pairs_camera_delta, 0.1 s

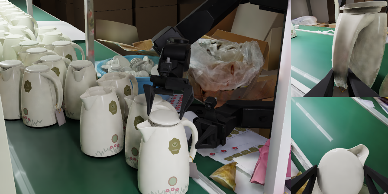R 51 42 1117, -19 93 -32, -96 -12 25, 82. L 136 130 1195, -61 35 -71, -79 -21 57, 21. Camera 664, 0 -94 -35

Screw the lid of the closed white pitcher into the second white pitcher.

R: position x=+5 y=+9 z=+7 rotation rx=+0.8 ry=+7.9 rz=+1.5 grip=-40 | L: position x=+0 y=+0 z=+0 grip=-21
